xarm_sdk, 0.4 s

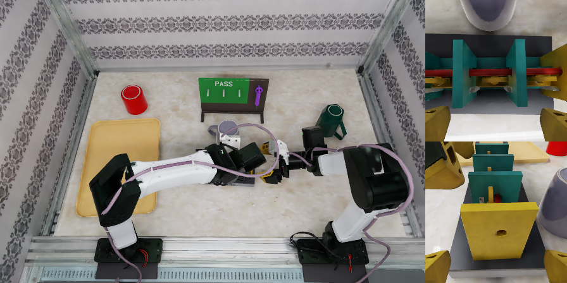R 263 -106 76, 10 94 -33, 100 -9 2, 75. L 229 -3 114, 51 -5 -86, -6 -100 2, 72. Camera -185 17 963, 51 3 -86, 1 -100 -3
right.set_servo_cartesian([263.0, -105.9, 76.0, 175.6, -70.9, 88.8])
right.set_gripper_position(686)
left.set_servo_cartesian([229.5, -2.6, 114.0, 178.5, -30.5, -2.7])
left.set_gripper_position(662)

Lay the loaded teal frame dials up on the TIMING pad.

right.set_servo_cartesian([262.3, -106.2, 75.0, 176.4, -70.8, 87.8])
right.set_gripper_position(690)
left.set_servo_cartesian([239.3, -0.9, 103.9, 180.1, -29.8, -2.7])
left.set_gripper_position(665)
